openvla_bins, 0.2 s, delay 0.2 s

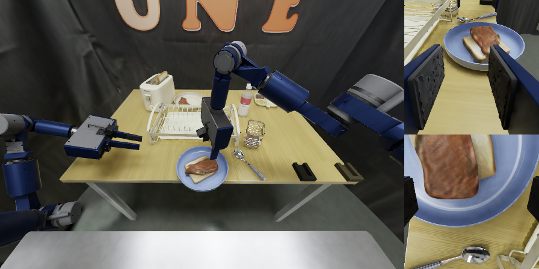R 28 49 523, -7 69 72, -27 -71 65, 83. L -236 29 497, 93 20 30, 9 68 -73, 32. Base. Head 0 44. Camera 512, 1 -72 -69

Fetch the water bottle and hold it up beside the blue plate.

154 86 137 139 139 187 243 128 128 128 128 128 128 95 128 128 128 128 128
